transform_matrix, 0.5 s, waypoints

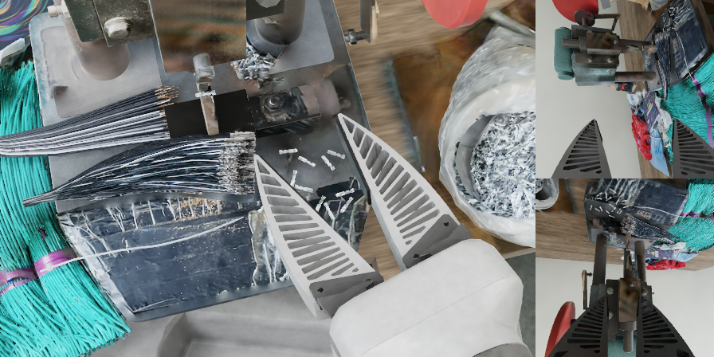R 493 -16 246, 78 51 -37, -55 84 0, 49. L 368 265 226, 94 0 -35, -35 1 -94, 119. Camera 301 -3 803, 30 2 -95, 10 -99 1
right matrix: -0.303 -0.550 0.778 0.493 -0.204 0.835 0.510 -0.016 -0.931 -0.004 -0.366 0.246; gripper: 0.049
left matrix: 0.001 -0.346 0.938 0.368 -1.000 0.006 0.003 0.265 -0.006 -0.938 -0.346 0.226; gripper: 0.119

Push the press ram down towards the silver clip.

right matrix: -0.303 -0.545 0.782 0.495 -0.200 0.838 0.507 -0.020 -0.932 -0.003 -0.363 0.250; gripper: 0.050
